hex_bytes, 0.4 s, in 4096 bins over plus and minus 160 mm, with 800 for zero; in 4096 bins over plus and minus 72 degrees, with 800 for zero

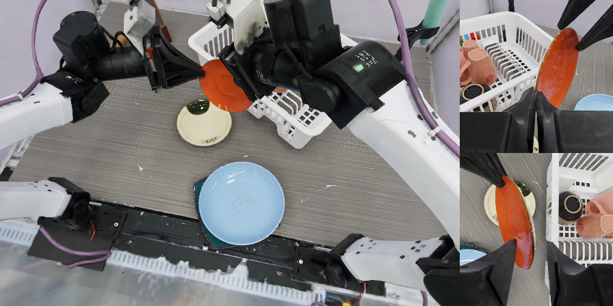R 30 414 363, -50 56 66, 67 -23 71, 35. L -57 445 396, 99 -1 14, 13 -10 -99, 3. Camera 715, 1 90 44, 100 -1 0

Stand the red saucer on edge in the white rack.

8097F88018008008009EA800800800800800800FFF
